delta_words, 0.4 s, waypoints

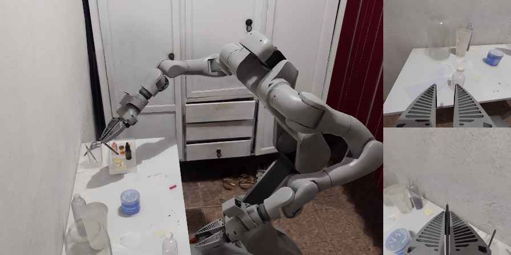R -359 1059 1460, -64 55 -53, -64 0 77, 7. L 25 1160 1013, -83 55 1, 1 0 100, 41. Base. Camera 1299, 0 56 83, 100 0 0

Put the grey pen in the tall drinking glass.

R left 100 up 9 away 112 tipnear 8 cw 1 tipleft 8 close 7 L right 0 open 1
